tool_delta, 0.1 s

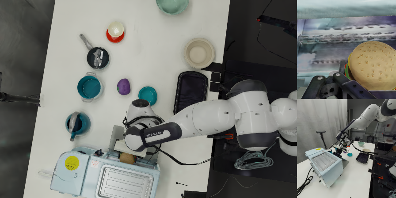R -86 1284 -203, -19 64 -75, -97 1 25, 75. Camera 1378, 1 100 6, 100 -1 0

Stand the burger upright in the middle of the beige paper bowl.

R474483445503499498460
